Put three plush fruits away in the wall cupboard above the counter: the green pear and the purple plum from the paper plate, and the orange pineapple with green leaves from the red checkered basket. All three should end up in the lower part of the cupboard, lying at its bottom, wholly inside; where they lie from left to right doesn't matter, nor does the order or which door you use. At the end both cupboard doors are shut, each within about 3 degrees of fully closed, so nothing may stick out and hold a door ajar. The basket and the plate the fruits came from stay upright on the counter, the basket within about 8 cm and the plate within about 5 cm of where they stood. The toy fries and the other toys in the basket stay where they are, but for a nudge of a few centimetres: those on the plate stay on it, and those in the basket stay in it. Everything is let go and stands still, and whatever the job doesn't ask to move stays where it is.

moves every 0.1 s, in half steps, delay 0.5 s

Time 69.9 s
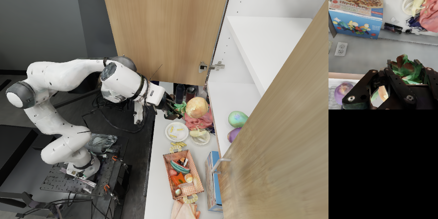C550 R517636363570571509486501599045e359620379

R590484500503506497490
R602486508502506498490
R579486507503504497490
R584484508505504497490
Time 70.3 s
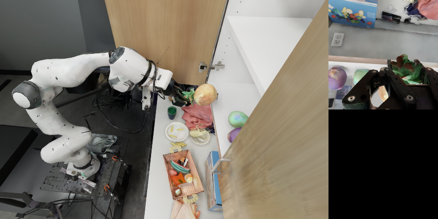C550 R527628371573568507489501599045e366619377

R583486506505504497490
R569484507505504497490
R570482511509500496490
R580484511509500496490
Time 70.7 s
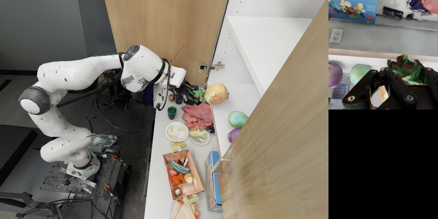C550 R538627372572569505491502600044e377618370

R592492518510500498490
R581504525510498500490
R583510524509500502490
R579506521505502503490
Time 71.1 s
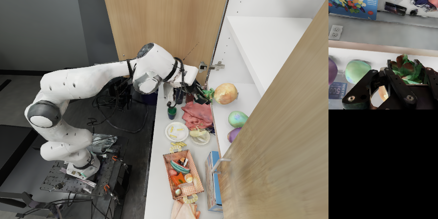C550 R548627372573569503492504600044e388619356

R564500520
R556504520
R547510516
R541510511
